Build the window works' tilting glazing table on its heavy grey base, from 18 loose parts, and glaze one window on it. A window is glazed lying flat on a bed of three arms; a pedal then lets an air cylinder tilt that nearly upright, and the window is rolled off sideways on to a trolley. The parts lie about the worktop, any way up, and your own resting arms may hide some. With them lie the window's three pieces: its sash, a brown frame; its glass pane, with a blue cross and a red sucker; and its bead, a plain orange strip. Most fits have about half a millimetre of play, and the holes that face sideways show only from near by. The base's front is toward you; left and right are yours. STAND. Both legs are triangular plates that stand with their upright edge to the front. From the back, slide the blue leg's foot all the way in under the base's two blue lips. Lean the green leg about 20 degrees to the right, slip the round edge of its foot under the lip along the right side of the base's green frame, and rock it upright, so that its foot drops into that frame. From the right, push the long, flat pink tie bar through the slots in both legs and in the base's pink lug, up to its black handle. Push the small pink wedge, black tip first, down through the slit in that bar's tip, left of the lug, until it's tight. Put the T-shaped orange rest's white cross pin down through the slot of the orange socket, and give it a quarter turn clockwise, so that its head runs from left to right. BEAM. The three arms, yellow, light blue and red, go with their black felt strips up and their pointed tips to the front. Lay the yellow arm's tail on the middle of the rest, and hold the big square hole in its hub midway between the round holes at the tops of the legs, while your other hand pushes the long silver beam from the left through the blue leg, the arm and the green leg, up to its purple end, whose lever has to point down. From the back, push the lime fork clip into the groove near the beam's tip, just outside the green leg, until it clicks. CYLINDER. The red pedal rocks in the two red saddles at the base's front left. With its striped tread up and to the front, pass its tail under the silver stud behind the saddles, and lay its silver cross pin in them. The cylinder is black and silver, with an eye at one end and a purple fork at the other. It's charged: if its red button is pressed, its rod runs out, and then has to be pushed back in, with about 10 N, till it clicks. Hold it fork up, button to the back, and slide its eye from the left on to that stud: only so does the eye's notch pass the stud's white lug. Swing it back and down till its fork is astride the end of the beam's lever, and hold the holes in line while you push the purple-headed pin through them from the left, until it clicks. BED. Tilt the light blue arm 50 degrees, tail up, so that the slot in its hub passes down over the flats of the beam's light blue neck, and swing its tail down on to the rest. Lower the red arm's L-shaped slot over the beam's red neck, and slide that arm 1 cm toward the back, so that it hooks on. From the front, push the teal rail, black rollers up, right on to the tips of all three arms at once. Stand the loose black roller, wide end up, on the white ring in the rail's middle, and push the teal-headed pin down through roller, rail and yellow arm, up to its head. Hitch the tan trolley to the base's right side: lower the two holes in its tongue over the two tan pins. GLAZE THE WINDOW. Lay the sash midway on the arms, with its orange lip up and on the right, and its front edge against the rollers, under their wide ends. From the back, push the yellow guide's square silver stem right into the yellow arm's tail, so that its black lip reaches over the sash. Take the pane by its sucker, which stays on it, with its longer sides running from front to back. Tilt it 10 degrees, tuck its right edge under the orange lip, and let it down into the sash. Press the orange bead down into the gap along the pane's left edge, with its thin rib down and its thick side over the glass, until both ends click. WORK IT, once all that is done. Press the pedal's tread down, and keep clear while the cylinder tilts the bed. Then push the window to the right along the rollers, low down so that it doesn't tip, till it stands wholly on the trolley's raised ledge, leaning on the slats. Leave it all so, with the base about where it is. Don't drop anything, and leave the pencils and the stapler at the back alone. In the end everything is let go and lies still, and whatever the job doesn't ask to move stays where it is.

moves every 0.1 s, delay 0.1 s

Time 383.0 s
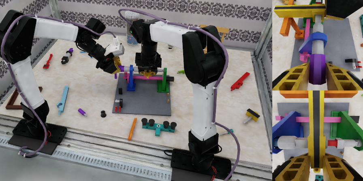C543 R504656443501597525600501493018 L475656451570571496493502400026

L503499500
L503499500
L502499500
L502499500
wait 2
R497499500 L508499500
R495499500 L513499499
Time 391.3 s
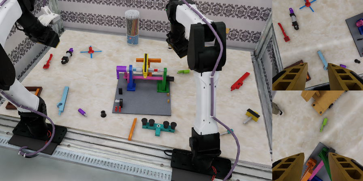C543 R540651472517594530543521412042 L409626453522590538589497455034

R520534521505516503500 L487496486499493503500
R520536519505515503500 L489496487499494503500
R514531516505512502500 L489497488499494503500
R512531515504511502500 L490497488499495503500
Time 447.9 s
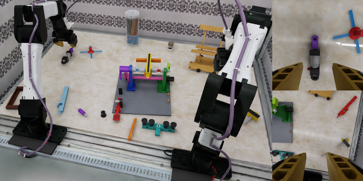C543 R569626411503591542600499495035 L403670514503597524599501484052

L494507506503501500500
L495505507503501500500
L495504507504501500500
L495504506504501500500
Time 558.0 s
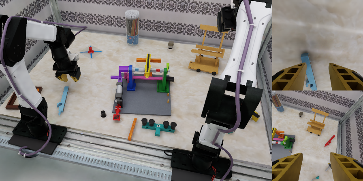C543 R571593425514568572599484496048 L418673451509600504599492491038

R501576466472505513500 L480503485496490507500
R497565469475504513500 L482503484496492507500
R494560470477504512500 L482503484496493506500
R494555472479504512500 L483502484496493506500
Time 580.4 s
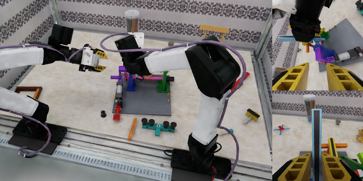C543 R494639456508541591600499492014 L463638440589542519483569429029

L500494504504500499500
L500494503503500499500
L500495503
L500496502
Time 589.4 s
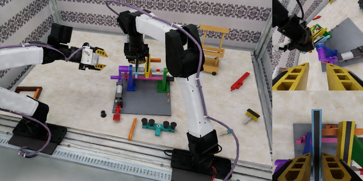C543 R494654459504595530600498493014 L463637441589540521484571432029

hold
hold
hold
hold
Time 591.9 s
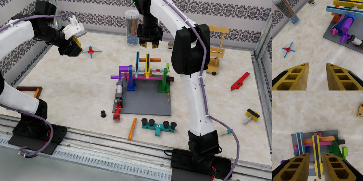C543 R511637467504594534598502481022 L435632457555570545544520413029

R543490503499505499500 L473502497488483504500
R543493502498505500500 L473502496488483505500
R543495502498505500500 L473502495488482505500
R542497502498505500500 L473502494488482504500
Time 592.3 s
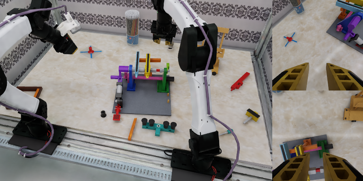C543 R525636471508594533596502472022 L429631457547576545557513419029

R542499501498505500500 L472502493488482504500
R541502501497505500500 L472501492488482504500
R541504502497505500500 L473501491488483504500
R541507502497505500500 L474500490489483504500
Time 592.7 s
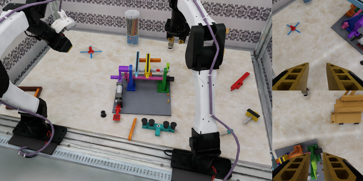C543 R540637474511594532593502464022 L423629456539580545569507428029

R540510501497505500500 L473500489489483504500
R540510501498505500500 L474500488489483504500
R540511501498505500500 L475500489490484504500
R540514501498505501500 L477500489491486504500
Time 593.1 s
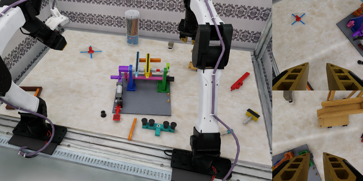C543 R555638474514594530590501456022 L417628454532584544579502439029

R540517501498504501500 L478500489492487504500
R540519500498504501500 L480499490492488504500
R540520498498504501500 L482500490493489504500
R539520498498504501500 L484500490493490504500
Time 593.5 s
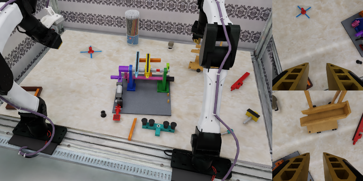C543 R569642474516595528586501449022 L412626453526586543585500448029

R539521497498504501500 L485501490494491504500
R539522496498504501500 L485501491494492503500
R539522495498505501500 L486501491495492503500
R538523494498505501500 L487501492495493503500
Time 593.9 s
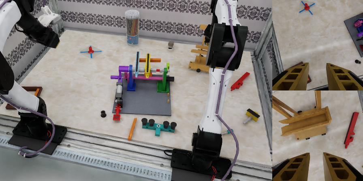C543 R583646473517595526582500443022 L410625452523588542589499454029

R538524493498504501500 L489501492495494504500
R537525492498504501500 L488500492496494504500
R537526492498504501500 L489501493496495503500
R536527492499504501500 L489502493496495503500
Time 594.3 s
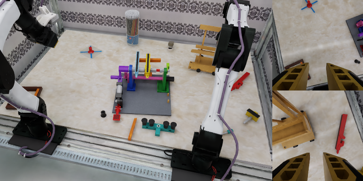C543 R597652471519595523577500437022 L409625451521589541590498457029

R535527491499504502500 L490501493496495503500
R534529490498504502500 L491502494497496503500
R533530490498504502500 L492502494497497503500
R523526492498502502500 L492502494497497503500
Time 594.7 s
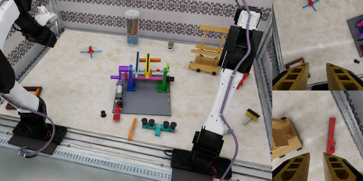C543 R609659468520596521573500431022 L408625451520589540591498459029

R518525493499501502500 L493502494497498503500
R514523495499501502500 L493502495497498503500
R510521496 L494502496498498503500
R510522496 L496501497
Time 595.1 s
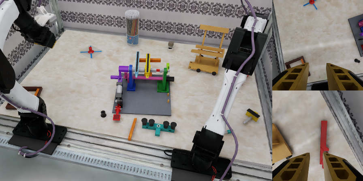C543 R616665466520596520570500429022 L407625450518590539592499460029

R508521496498500502500 L498501498
R506519497
R504519497
R503516499
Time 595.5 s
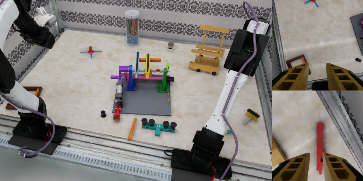C543 R618669466520596518570499428022 L406625449517591538592499461029

R503514499
R502513498
R501515498
R500516498
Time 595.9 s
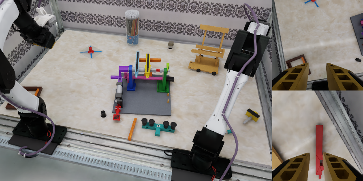C543 R620671466521596519570499428022 L406625449517591538592499461029

R500515498
R499513497
R498511496
R498510496
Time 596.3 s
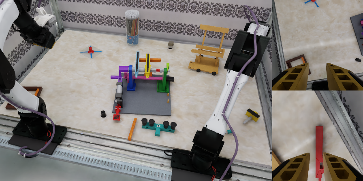C543 R620672467521596519570499428022 L406625449517591538592499461029

R498510495
R498510495
R498508496
R499504498
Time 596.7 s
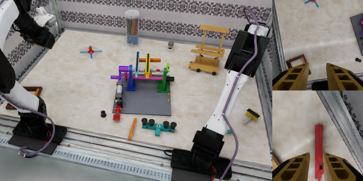C543 R620674466519596518570499429022 L406625449517591538592499461029

R499502500
hold
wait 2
R501506500500501500508
R502510500501501501508
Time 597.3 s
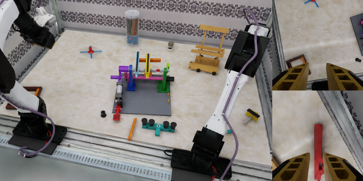C543 R620674466519596518570499429025 L406625449517591538592499461029

R504513502
R505514503502502501500
R505511504
R504509503
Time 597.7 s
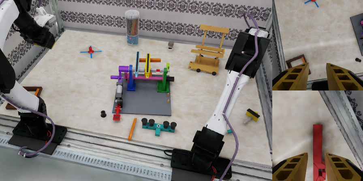C543 R620680466518597518570500428029 L406625449517591538592499461029

R503506504
R503506503
R503506503
R503507502
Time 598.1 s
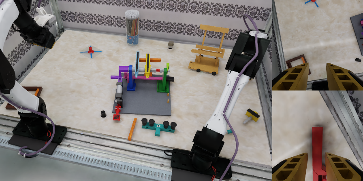C543 R621682466518597519570501428029 L406625449517591538592499461029

R503507502
R503507502
R502504502
R501502501
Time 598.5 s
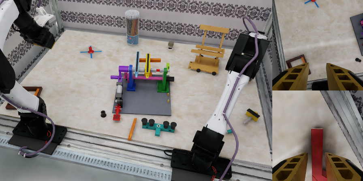C543 R622684467518597519570501428029 L406625449517591538592499461029

hold
hold
R501500501501501500471
R501500501501501500471
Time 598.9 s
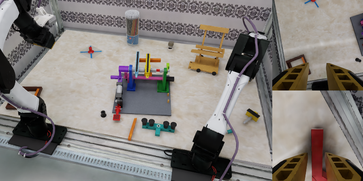C543 R622684467518596519570501428018 L406625449517591538592499461029

R500500500500501501483
R500500500500501501483
R500500501500501501483
hold
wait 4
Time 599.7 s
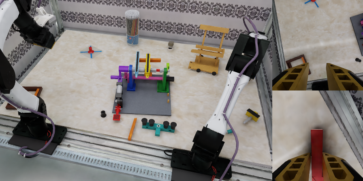C543 R622684467518596519569501428018 L406625449517591538592499461029

hold
hold
hold
R499490499 L508498506499501501515
